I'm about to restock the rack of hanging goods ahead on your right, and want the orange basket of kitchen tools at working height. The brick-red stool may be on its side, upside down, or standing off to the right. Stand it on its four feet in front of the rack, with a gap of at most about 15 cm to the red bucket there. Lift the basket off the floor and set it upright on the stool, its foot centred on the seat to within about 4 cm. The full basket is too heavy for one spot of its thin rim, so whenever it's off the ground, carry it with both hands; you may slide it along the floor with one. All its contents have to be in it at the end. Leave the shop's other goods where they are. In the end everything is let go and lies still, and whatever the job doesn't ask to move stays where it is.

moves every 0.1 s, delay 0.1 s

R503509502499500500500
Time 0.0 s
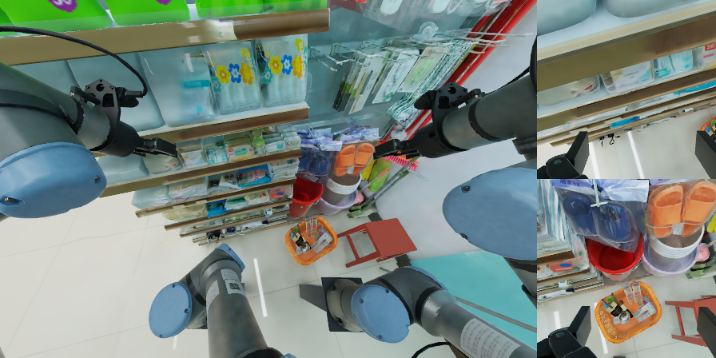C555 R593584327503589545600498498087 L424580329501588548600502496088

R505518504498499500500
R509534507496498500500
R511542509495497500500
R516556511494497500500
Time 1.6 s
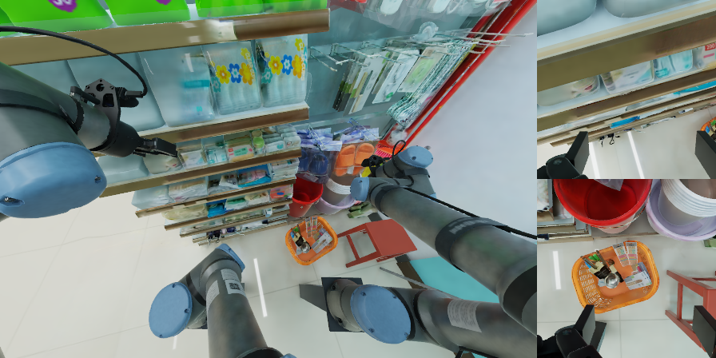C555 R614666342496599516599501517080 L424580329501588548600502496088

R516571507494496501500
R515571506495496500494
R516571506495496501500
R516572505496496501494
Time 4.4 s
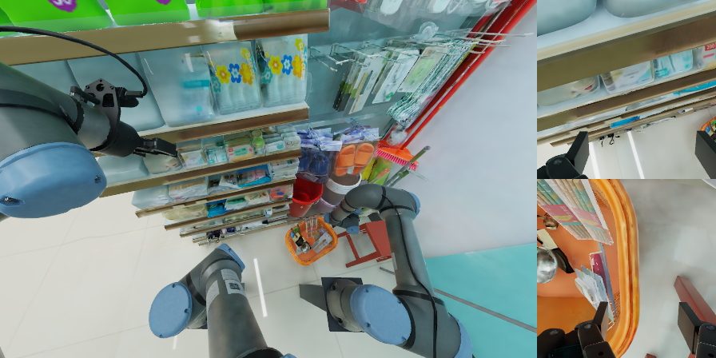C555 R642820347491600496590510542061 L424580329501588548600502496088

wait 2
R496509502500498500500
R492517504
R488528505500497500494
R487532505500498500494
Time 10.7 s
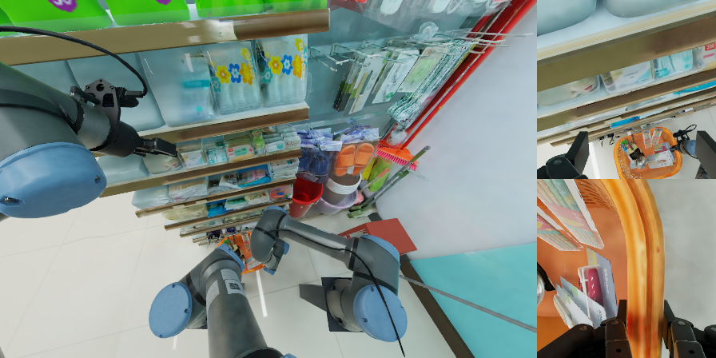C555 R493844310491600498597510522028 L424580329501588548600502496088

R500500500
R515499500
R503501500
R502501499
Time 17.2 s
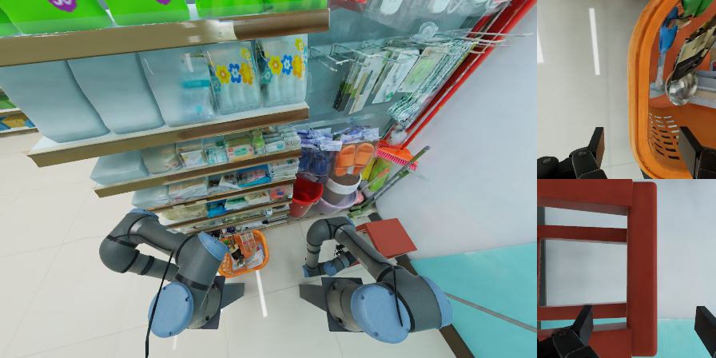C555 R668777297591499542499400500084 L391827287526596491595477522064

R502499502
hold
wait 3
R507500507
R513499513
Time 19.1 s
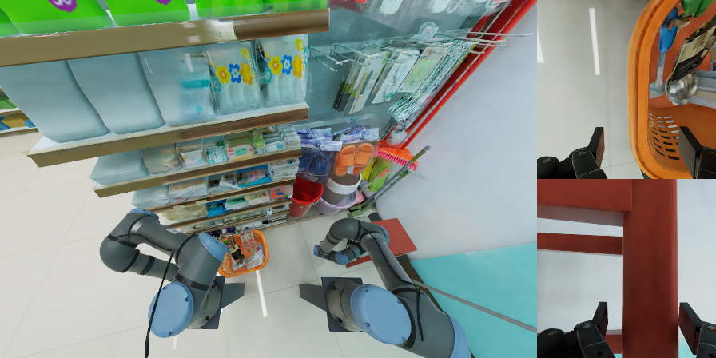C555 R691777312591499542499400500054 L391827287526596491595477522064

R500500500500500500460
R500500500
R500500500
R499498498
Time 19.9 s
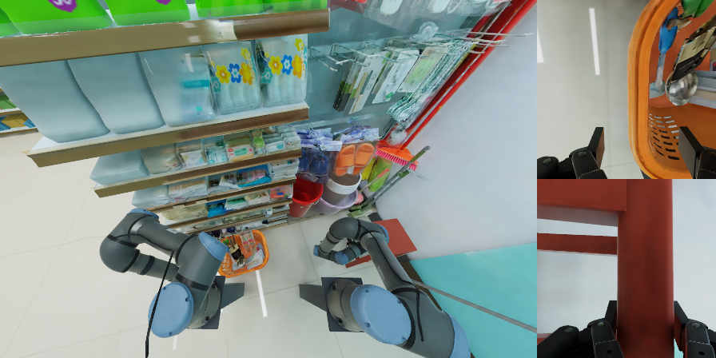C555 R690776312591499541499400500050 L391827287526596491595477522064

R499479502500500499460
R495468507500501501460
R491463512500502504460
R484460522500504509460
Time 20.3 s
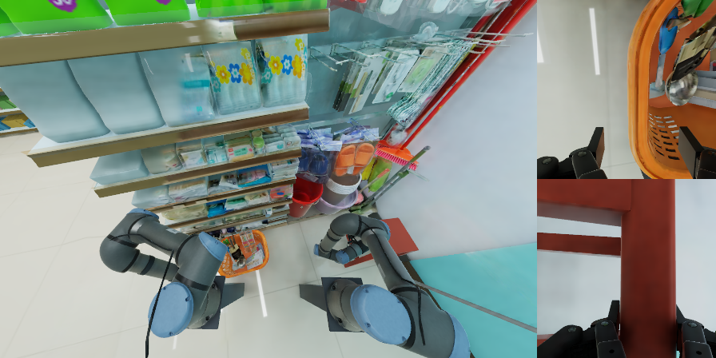C555 R689768313591500541500400500041 L391827287526596491595477522064

R479462527499505513460
R476468529499505514490
R476474525499505514490
R476480521500504512490
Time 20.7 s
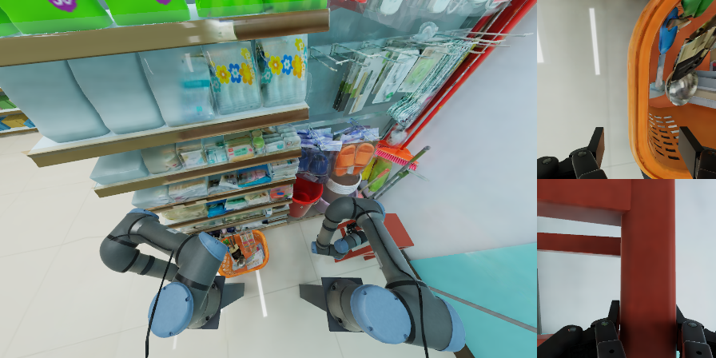C555 R682756322592515535515401501041 L391827287526596491595477522064

R474483520500504511490
R472487518501503509490
R470488517500503508490
R467491515501502507490
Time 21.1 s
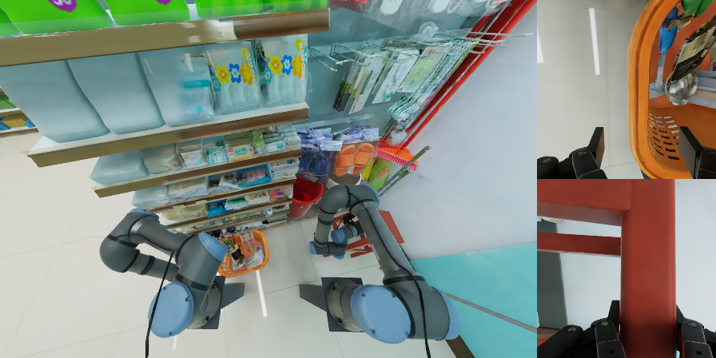C555 R672750329591528531529404501041 L391827287526596491595477522064

R466492513500502506490
R463495511501501504490
R463496510500501502490
R463498508
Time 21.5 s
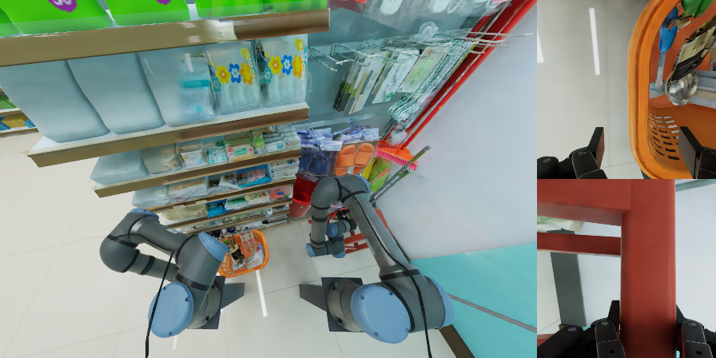C555 R659748334589534529536407500041 L391827287526596491595477522064

R465498506
R466499503
R467499503501501498490
R469500501501500497490
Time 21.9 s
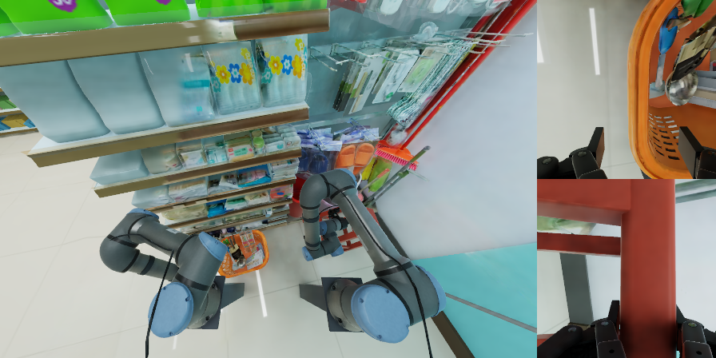C555 R646749335589535529536407500041 L391827287526596491595477522064

R471500501501500496490
R472502500500500497490
R473501500500500497490
R473502499500500496490
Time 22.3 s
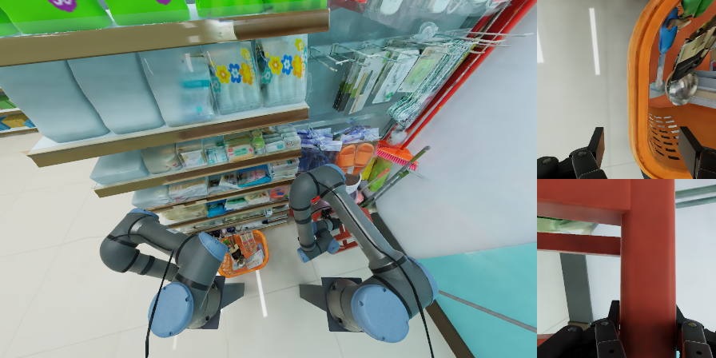C555 R635749336591531528533405500041 L391827287526596491595477522064

R473503498500500496490
R472504498501500495490
R471505498501500496490
R470505497501500495490
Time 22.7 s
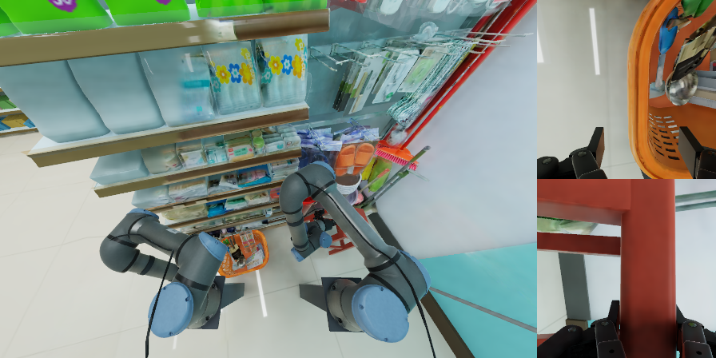C555 R625751334592526528527404500041 L391827287526596491595477522064

R469506497500500495490
R466509496500500493490
R463511495500500492490
R459514493500501491490
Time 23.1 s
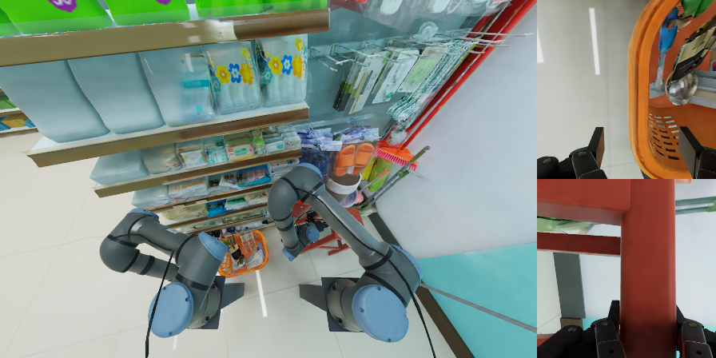C555 R614754333594519528520402500041 L391827287526596491595477522064

R457516490500501490490
R454520489500501489490
R454522489500501488490
R459524490499501489490
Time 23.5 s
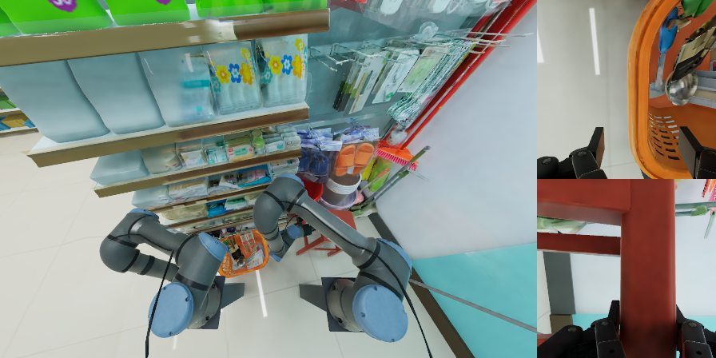C555 R597760330596507527508400499041 L391827287526596491595477522064

R464524490499501490490
R477525493499500494490
R488525495500500497490
R498521498500500500490
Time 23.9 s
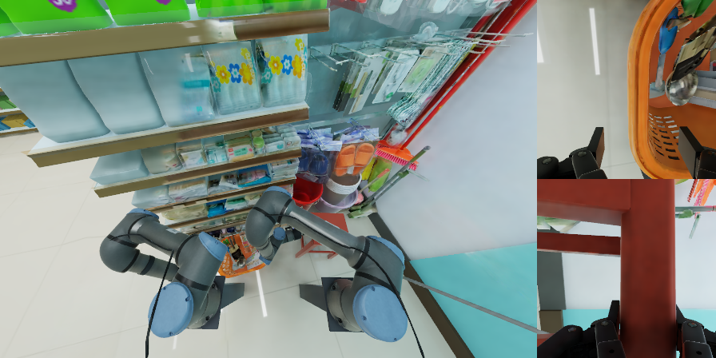C555 R585769327596498526498400499041 L391827287526596491595477522064

R500516498500500501490
R501508499
R501503499
hold
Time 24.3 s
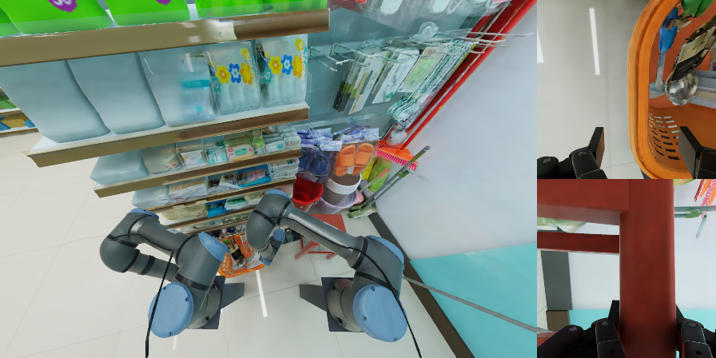C555 R584774327596499526499400499041 L391827287526596491595477522064

hold
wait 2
R501500499499500500539
R501500500499500500539
R501500500500500500539
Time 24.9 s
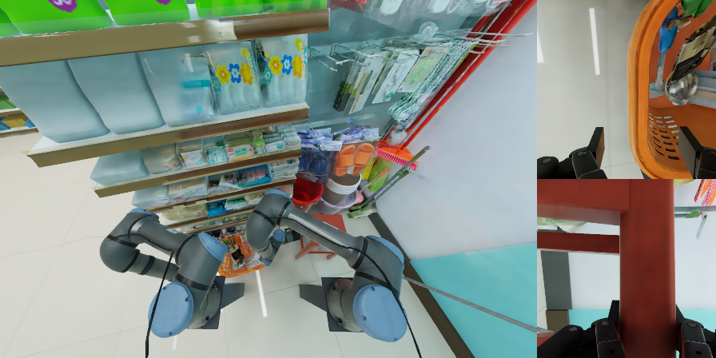C555 R585774327596499526499400500045 L391827287526596491595477522064

R499501501501500501531
R500500500500500501518
R500501500500500500505
hold
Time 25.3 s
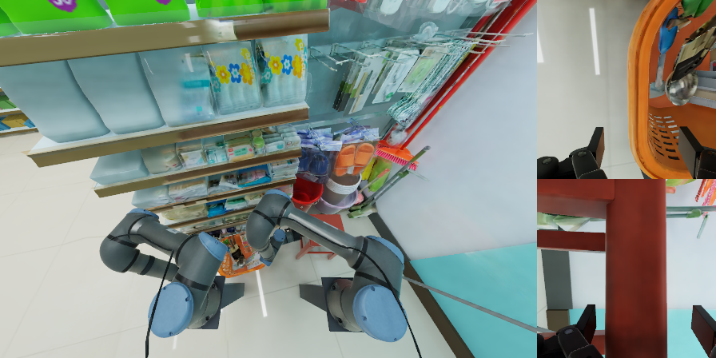C555 R585774327596499526499400500080 L391827287526596491595477522064

hold
hold
hold
hold
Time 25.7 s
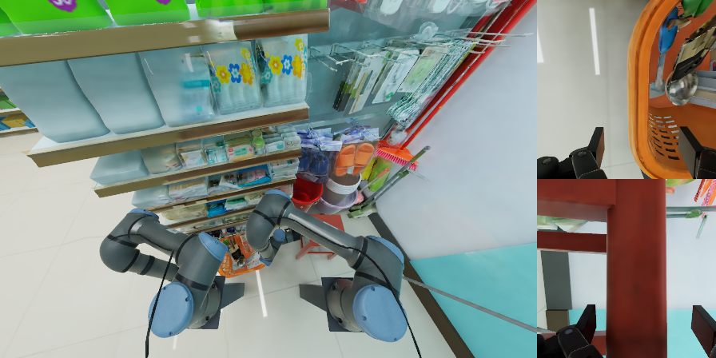C555 R585774327596499526499400499080 L391827287526596491595477522064

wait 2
R491500498
R482500495
R467501492499501501500
R459503492499501502500
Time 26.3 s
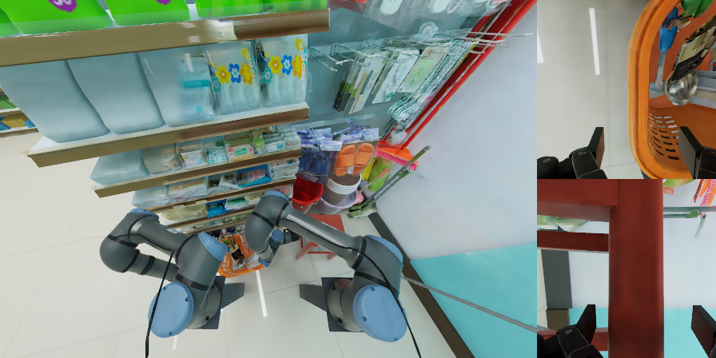C555 R581775326597499526499400500080 L391827287526596491595477522064

R456516501497504510500
R460528510495507517500
R463536514492509524500
R464535512492508525500
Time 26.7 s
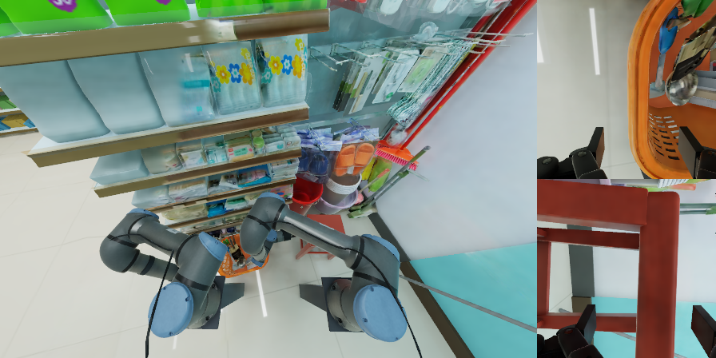C555 R566781326597513520513401504080 L391827287526596491595477522064

R461533504492506525500
R457531498492505525500
R452529490492504525492
R450527488492503526492
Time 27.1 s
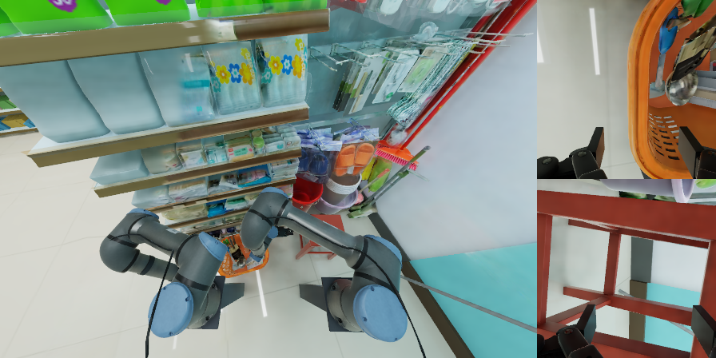C555 R552794327589545509544411512080 L391827287526596491595477522064

R450526485492502526489
R451525484491501526500
R453523484491500526493
R454522485492500526500
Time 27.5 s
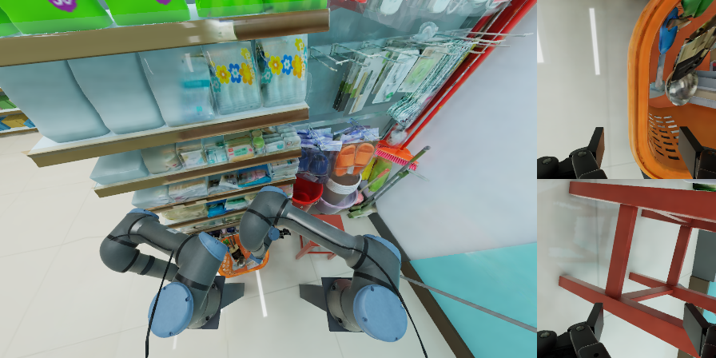C555 R535804322569572501571432519068 L391827287526596491595477522064

R456520487492501526493
R458519489492501526500
R461516491491501526495
R460514493492501526500
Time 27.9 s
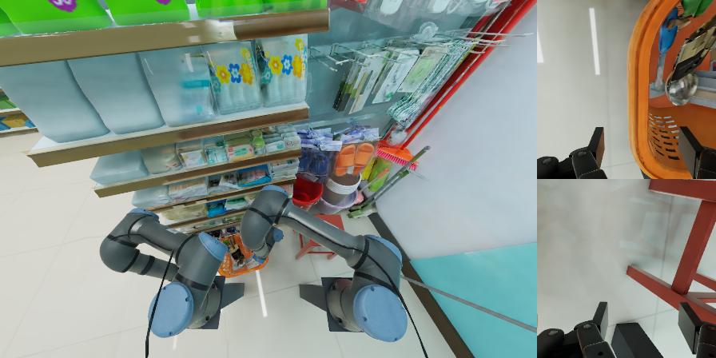C555 R519811317542590492589461524061 L391827287526596491595477522064

R461510496493502524500
R462507498493502523500
R466504500494502520500
R469503500495502518500
